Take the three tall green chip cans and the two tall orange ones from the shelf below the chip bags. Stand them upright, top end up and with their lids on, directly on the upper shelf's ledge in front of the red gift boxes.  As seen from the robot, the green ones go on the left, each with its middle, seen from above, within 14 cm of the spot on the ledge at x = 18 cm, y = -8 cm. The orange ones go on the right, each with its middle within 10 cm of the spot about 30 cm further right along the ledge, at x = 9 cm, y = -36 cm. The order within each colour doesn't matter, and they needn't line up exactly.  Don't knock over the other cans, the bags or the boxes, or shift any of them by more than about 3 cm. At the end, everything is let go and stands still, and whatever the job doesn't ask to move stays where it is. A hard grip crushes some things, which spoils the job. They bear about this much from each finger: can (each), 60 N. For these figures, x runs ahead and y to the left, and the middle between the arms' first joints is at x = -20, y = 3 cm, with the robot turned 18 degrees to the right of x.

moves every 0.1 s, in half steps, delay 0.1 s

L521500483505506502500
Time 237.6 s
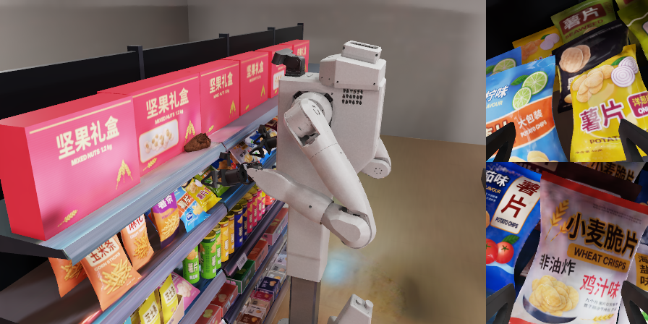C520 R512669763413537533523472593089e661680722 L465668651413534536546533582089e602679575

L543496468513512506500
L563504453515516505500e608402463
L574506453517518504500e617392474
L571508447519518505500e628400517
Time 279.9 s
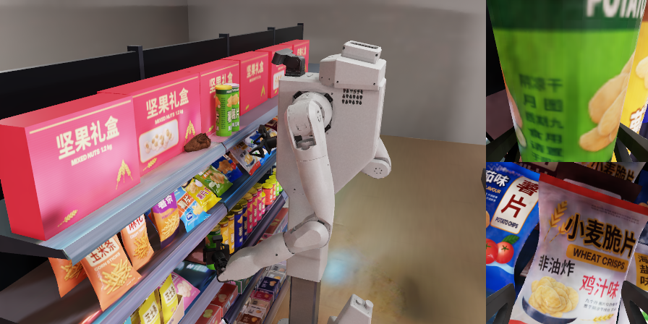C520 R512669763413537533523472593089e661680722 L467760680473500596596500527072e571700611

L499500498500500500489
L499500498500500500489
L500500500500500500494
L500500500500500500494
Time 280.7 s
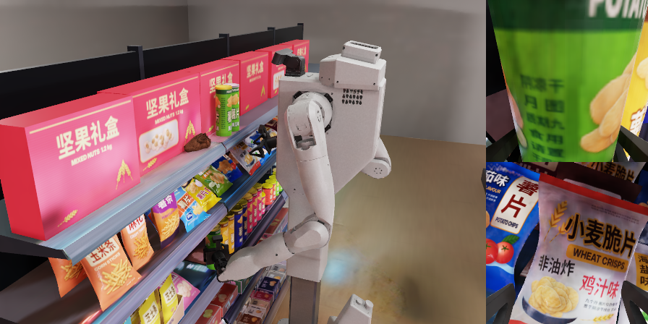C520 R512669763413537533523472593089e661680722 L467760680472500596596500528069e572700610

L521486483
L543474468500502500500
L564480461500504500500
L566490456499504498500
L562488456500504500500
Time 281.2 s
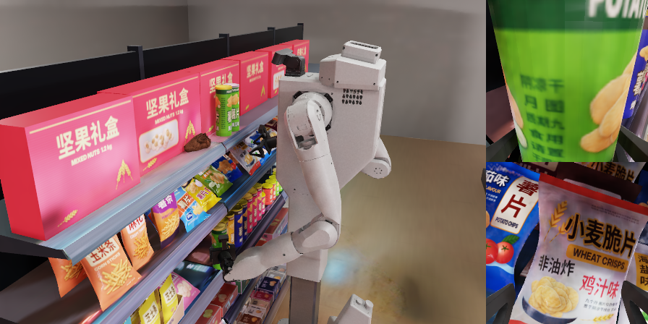C520 R512669763413537533523472593089e661680722 L476757676474501597597498526069e580698606

L559482459
L556476462501504502500
L556470462
L552452464501504502500
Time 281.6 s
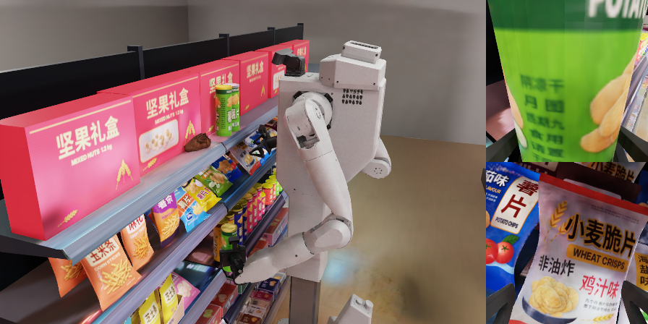C520 R512669763413537533523472593089e661680722 L488754668477501597597498523069e590693599

L550436463500504500500
L534408473
L520388479500504500500
L506376489e537464453
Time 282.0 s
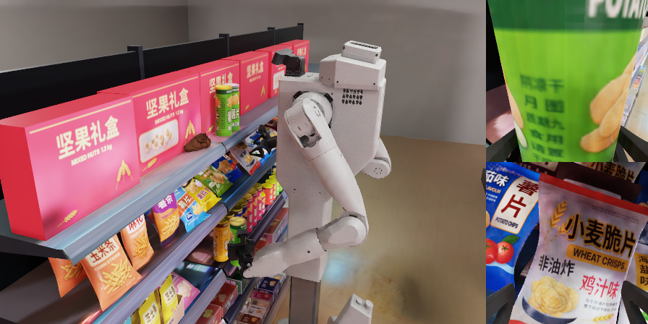C520 R512669763413537533523472593089e661680722 L496740662479502598598498521069e601687592

L500374494
L498376494
L498376494503502501500
L500378496
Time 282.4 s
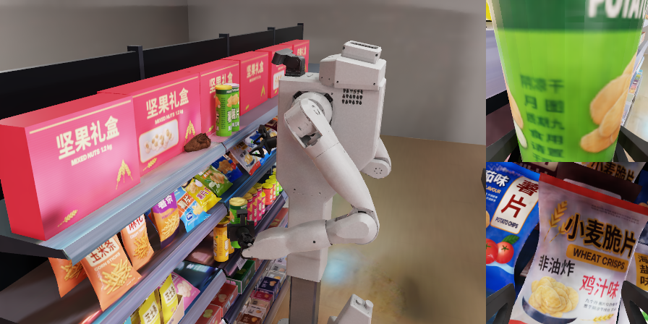C520 R512669763413537533523472593089e661680722 L496716661481501598598498519069e607681585

L500378496
L498376496501502502500
L499376498
L499376498e504494494
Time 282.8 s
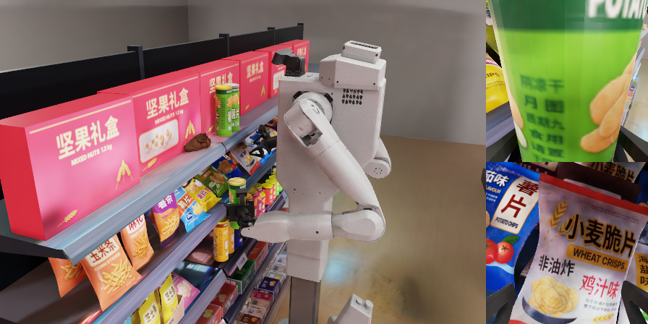C520 R512669763413537533523472593089e661680722 L495693660482501598598498518069e610677580

L498374496502502504500e501500502
L499374498
L500374500
L498374501501504502500
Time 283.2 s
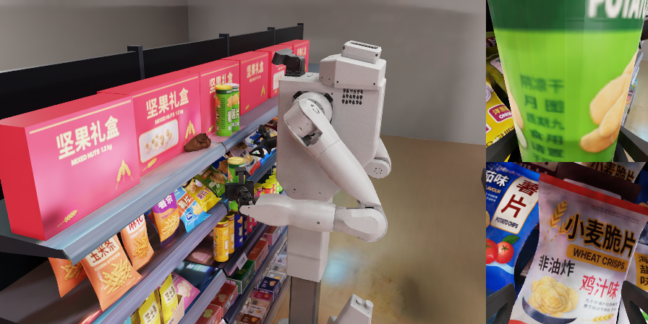C520 R512669763413537533523472593089e661680722 L495669658482501598598498518069e609676578

L498372501e462526502
L498372501502504504500e452534509
L499370503504502505500
L501374502504502505500
